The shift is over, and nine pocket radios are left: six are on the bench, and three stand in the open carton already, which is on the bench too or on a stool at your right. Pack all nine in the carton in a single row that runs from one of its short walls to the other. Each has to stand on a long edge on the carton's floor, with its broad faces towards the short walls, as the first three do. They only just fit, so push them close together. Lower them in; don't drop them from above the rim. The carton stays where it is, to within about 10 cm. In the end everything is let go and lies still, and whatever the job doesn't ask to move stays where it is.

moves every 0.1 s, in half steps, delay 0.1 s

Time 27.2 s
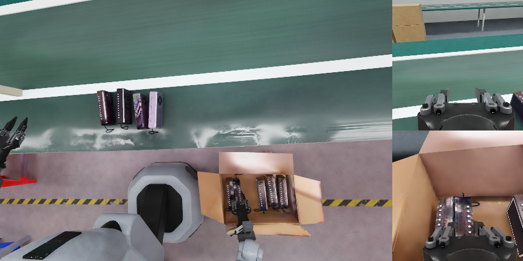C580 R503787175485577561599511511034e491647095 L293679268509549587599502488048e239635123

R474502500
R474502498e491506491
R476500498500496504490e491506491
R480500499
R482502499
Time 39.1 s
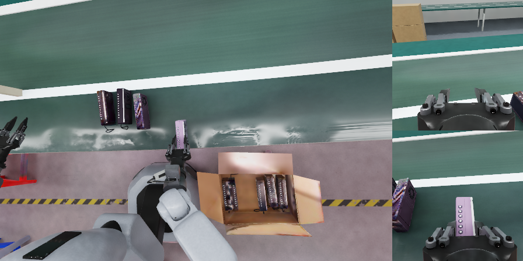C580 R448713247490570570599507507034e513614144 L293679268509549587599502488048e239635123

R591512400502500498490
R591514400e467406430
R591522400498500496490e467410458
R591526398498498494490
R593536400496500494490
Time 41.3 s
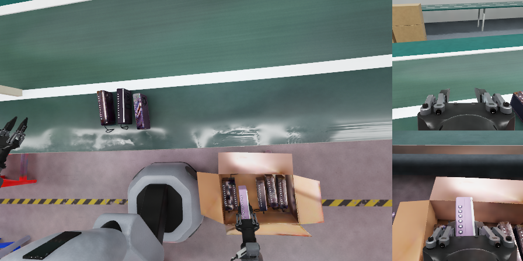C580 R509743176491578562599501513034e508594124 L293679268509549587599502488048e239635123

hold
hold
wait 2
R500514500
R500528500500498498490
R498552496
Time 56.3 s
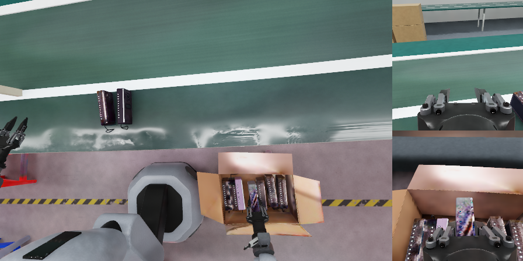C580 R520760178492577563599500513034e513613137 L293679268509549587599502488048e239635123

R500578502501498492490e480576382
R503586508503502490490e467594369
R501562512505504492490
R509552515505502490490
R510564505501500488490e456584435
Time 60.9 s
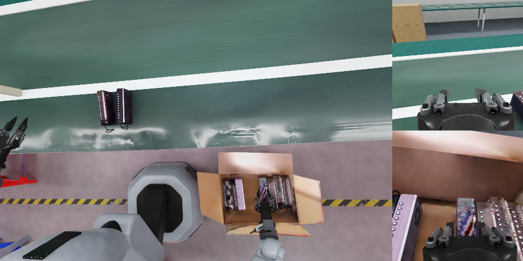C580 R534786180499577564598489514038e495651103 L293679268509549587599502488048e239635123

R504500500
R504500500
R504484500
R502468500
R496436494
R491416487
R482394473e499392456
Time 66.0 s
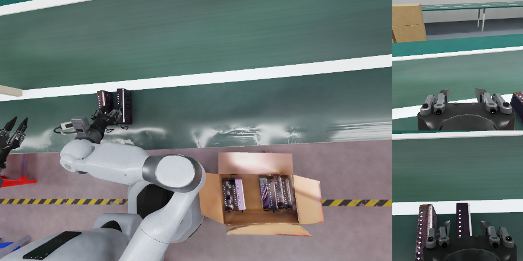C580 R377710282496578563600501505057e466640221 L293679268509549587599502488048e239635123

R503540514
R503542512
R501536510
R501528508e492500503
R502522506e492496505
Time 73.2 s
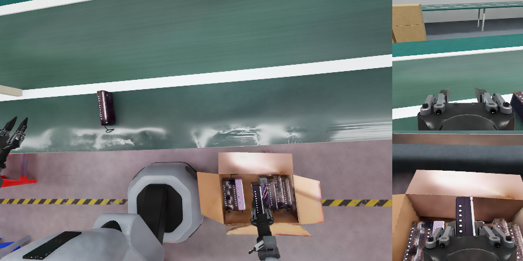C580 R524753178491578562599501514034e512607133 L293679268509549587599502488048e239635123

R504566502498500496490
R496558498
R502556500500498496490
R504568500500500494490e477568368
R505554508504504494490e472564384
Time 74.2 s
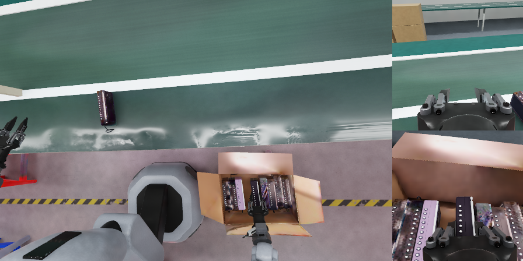C580 R524780177497579562599493515034e506634114 L293679268509549587599502488048e239635123

R509508513
R505508508
R506510502e472528462
R504512500500500498490e465534454
R514508505
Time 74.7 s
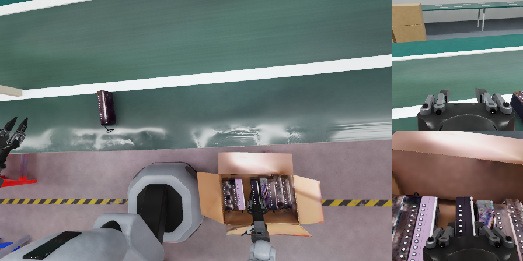C580 R525784177498578562599491514034e501641107 L293679268509549587599502488048e239635123

R513506513
R509508509500500496490e481524483
R506506502e481518481
R508498503
R506496506
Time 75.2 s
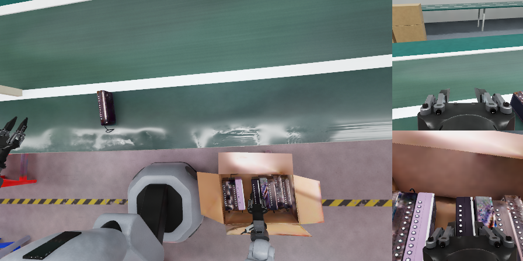C580 R526786178500578563598489513034e496646102 L293679268509549587599502488048e239635123

R504496506
R506496506
R506496504
R504496504
R504496504
R504496504
R504498502
R504498502
R502498504
R502498502
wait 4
R502502502
R502506502
R502504502500500500514
R502504500500500500506e491510491
Re491510491
R502504496
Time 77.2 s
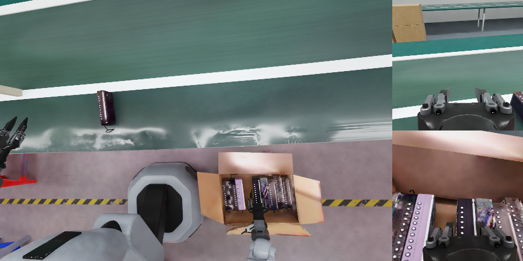C580 R526786179500578563598488515039e496647101 L293679268509549587599502488048e239635123

R500504496
R500506496
R498506496
R498490496
R496474496
R493444487
R484424477
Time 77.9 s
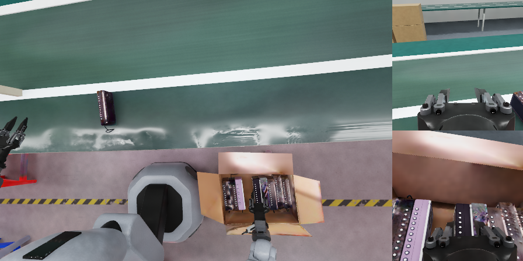C580 R528780180502577564598487513038e496642100 L293679268509549587599502488048e239635123

R473402460496500504500e498392464
R471384454496500504500e487378457
R449392489492500503500
R420408525488500505500
R394420561490498505500
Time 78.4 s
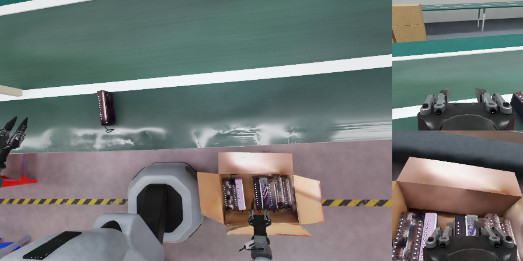C580 R523754178503579562598487512038e496616094 L293679268509549587599502488048e239635123

R391432567488498505500
R389438571488498505500
R391436573490498503500
R387438573490498505500e514480525
R387440573488498505500e522492536
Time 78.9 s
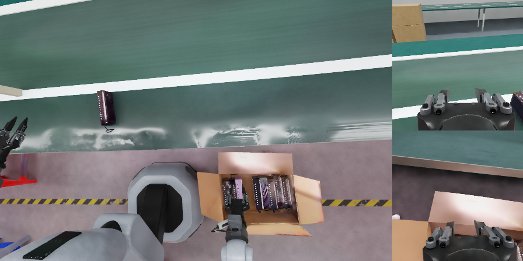C580 R500736197502584554599489512038e497606096 L293679268509549587599502488048e239635123

R385444571488496503500
R387444571492498503500
R383448572494498506500
R383452572496496504500e551522606
R381456572496494504500e553516636
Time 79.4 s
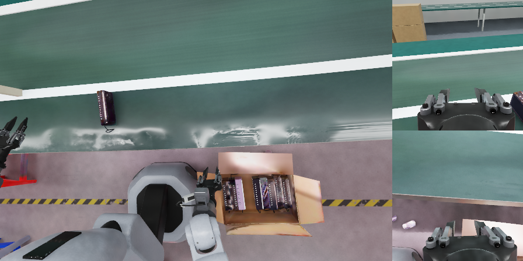C580 R474722218502588547599492512038e505611111 L293679268509549587599502488048e239635123

R378466562494494504500
R382470562496496504519
R379470566500496504519
R379474566502496502513
R380480562
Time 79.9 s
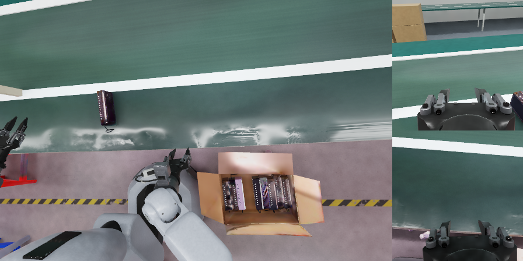C580 R444712236499589546599495513056e513618151 L293679268509549587599502488048e239635123

R380486562502496504500
R380490562504496504500e446546647
R384496560504498502500e433556634
R376504554504498504500
R378506556506498504500
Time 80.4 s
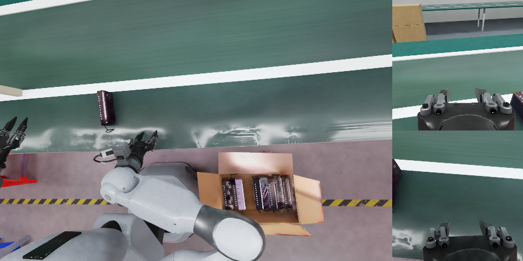C580 R412708254496587550599497514057e499627192 L293679268509549587599502488048e239635123

R380512554506498504500
R382514554508498503500
R382514554508498503500
R382516554508498503500e391538565
R384516558510500501500e390536555
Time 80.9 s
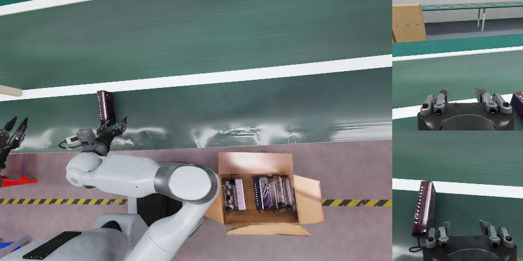C580 R379708268491582556599500515057e473635218 L293679268509549587599502488048e239635123

R394516553508500501500
R402514550506498500500
R437512538504500500500
R464512524
R489512511
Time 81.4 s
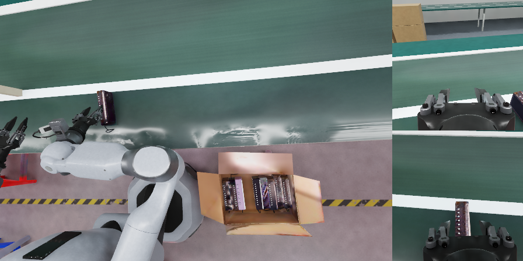C580 R355709280490578561599501515057e450640227 L293679268509549587599502488048e239635123

R500510502
R506510498
R506510498
R504510498
R506510498
R506508498
R504506500
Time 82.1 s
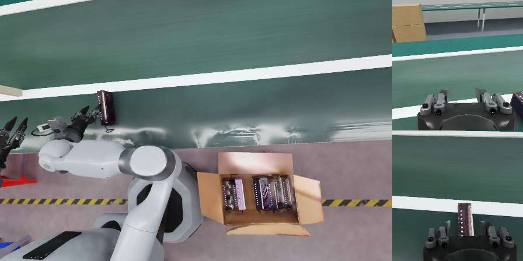C580 R354710281490578561599501515057e448641228 L293679268509549587599502488048e239635123

R500504500
hold
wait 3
R502514506502498500500
R501526512
R505538510
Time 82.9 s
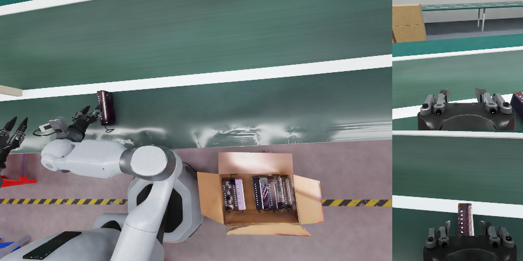C580 R353712282489578562599501517057e449642228 L293679268509549587599502488048e239635123

R503536512
R501532508
R500526506502500502500
R500520506
R502512502
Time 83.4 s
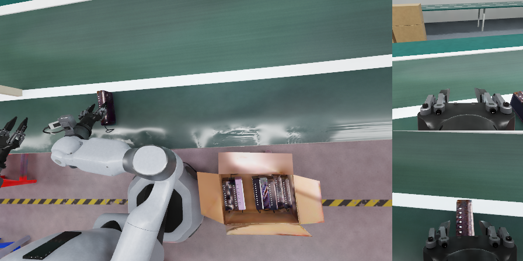C580 R354719284488577563599501517057e448645227 L293679268509549587599502488048e239635123

R504508504
R500510502e496494504
R502514502e494496504
R500512504
R500508506
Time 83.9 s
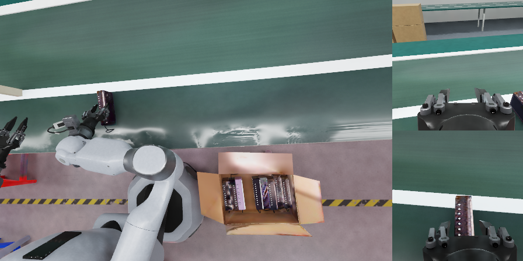C580 R354723284489577562599501517057e448645227 L293679268509549587599502488048e239635123

R498506504
R498504500500502500460
R498500500500500500460
R500498500500500500460
R500498500500500500467
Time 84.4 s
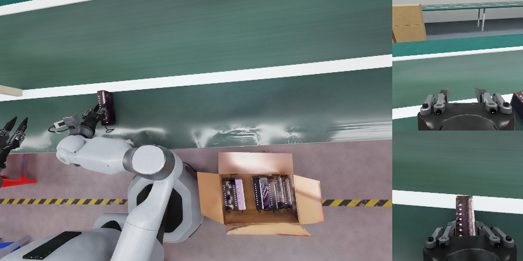C580 R354724285489577563599501517034e448645227 L293679268509549587599502488048e239635123

R500498500500500500467
R500498500500500500467
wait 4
R500484500
R500468500
R527440490504496506490
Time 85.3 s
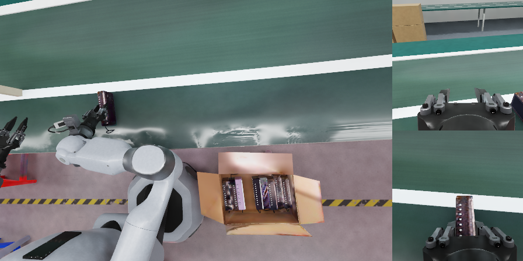C580 R354723284489578562599500517034e450644226 L293679268509549587599502488048e239635123

R554420478507492515490
R591440456509492517490
R608464441509490517490
R617490428505492512490e654506388
R619502426503494510490e641508369
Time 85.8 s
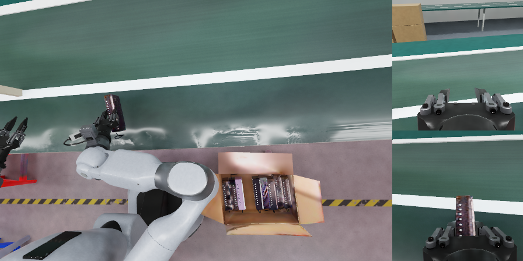C580 R375711276478572565597510523034e477638213 L293679268509549587599502488048e239635123

R613506421503494510490
R619504426505498508490
R617510424501500508490
R617514422500500506490
R619510422e557438335
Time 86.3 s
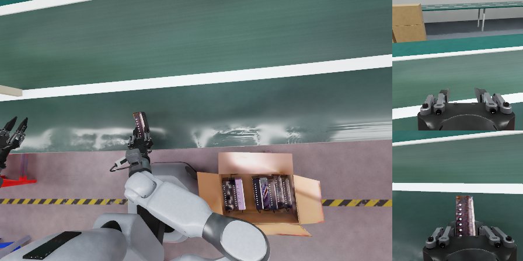C580 R406713257470568567595516526034e506631177 L293679268509549587599502488048e239635123

R618512420502502502490e537428340
R616510420
R616512418500504498490
R616512416500506496490
R612516411498506498490
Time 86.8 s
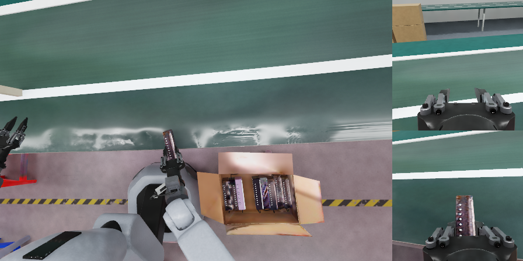C580 R436715237470567568595517525034e513610141 L293679268509549587599502488048e239635123

R614520411498506496490
R616524412497506492490
R616530410495506492490
R614534411497504492490e480446497
R618542416495504492490e491464513
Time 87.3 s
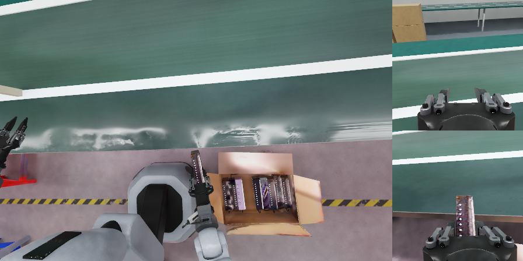C580 R464720215476568569597514521034e507591125 L293679268509549587599502488048e239635123

R618550416493504489490
R620550420495506490490
R618554420493504489490
R617556422493504489490
R617554424493504489490
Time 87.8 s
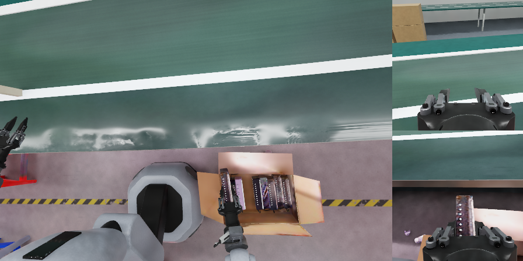C580 R493732195484573566598507516034e506588128 L293679268509549587599502488048e239635123

R609550425493502489490
R603546433495502492490
R573534453494502494490e507528492
R550522469496500494490e500518476
R521506491
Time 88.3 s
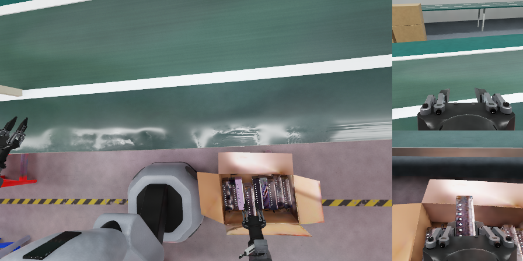C580 R516743179490578562599502513034e509595131 L293679268509549587599502488048e239635123

R508500499
hold
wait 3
R500514502
R498532500
R498556498
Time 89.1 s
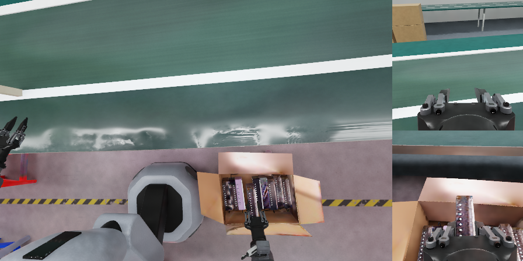C580 R517745178491577563599501514034e510598131 L293679268509549587599502488048e239635123

R500568498e517564539
R500566496498500500490e513564541
R504556500
R502554498
R504550500
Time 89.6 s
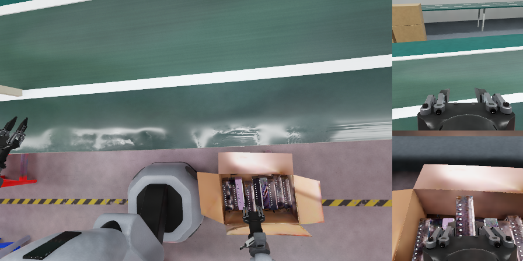C580 R516760178490578562599501514034e513613137 L293679268509549587599502488048e239635123

R504550502
R504552502e481548391
R506548506e473556390
R509544511
R509544513
